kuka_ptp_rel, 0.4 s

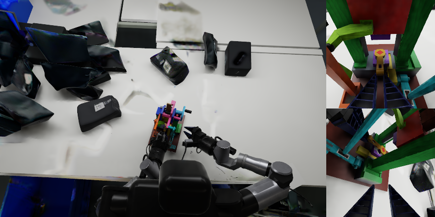R joints -46 -74 71 -123 179 -18 100, 403 -92 116, 54 66 -53, 72 -3 70, 28. L joints 0 17 -45 -120 142 -51 -138, 390 32 81, 89 -22 -40, -24 -97 0, 14. Camera 55 48 1298, 38 0 -93, 4 -100 2

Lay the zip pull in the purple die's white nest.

R: GRIP(29.2)
L: PTP_REL {A1 6.64, A2 -4.37, A3 2.93, A4 6.95, A5 -15.56, A6 14.46, A7 -8.78}
L: GRIP(0.0)
